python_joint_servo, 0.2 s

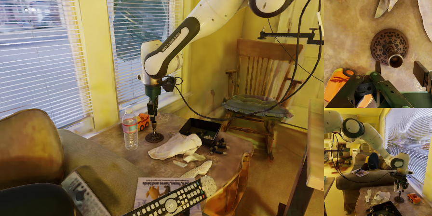R joints 15 72 -12 -65 15 135 -24, 729 93 117, -1 0 -100, -43 90 0, 54. Camera 203 788 544, 52 -75 -40, -83 -56 -1
arm.servo_j([0.264, 1.258, -0.206, -1.135, 0.262, 2.356, -0.417])
arm.gripper.move(0.054)

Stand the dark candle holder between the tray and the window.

arm.servo_j([0.263, 1.282, -0.206, -1.112, 0.260, 2.357, -0.412])
